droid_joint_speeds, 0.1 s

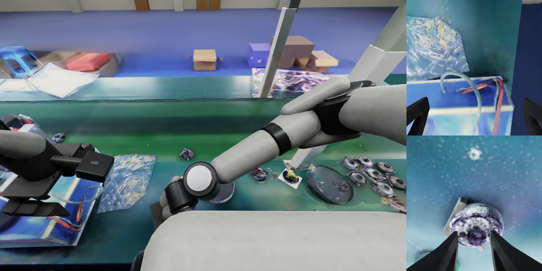R joints -66 5 -103 -117 -49 4 -73, 214 147 29, 16 6 -98, -39 92 -1, 30. L joints -94 131 -95 -144 -8 4 -79, 206 327 216, -1 -1 -100, -100 1 1, 89. Torso joints 560. Base. Camera 64 60 528, 69 1 -72, 1 -100 -1

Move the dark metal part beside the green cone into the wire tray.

[0.00, 0.00, 0.00, 0.00, -0.01, 0.00, 0.02, 1.00, 0.00, 0.00, 0.00, 0.00, 0.00, 0.00, 0.00, 0.01, 0.000, 0.000, 0.000, 0.00]
